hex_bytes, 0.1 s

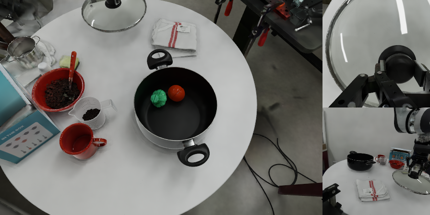R -177 536 716, 1 100 -1, 78 -1 -63, 45. Camera 661, 0 89 45, 100 0 0

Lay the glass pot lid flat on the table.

8027FA87D800800800F1D
